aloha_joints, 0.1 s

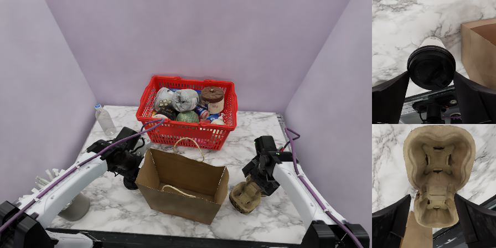R joints 4 82 61 -56 14 52, 272 -300 107, 24 -23 -94, -76 -65 -3, 80. L joints -22 83 68 -56 0 0, 264 200 133, 30 -12 -95, -37 -93 0, 77. Camera -42 -24 833, 64 3 -76, 5 -100 1
[-0.384, 1.443, 1.179, -0.978, 0.002, -0.004, 0.89, 0.064, 1.433, 1.072, -0.969, 0.251, 0.901, 0.92]

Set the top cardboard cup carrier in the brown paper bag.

[-0.392, 1.450, 1.209, -1.019, -0.007, -0.011, 0.86, 0.057, 1.464, 1.014, -0.935, 0.247, 0.905, 0.93]
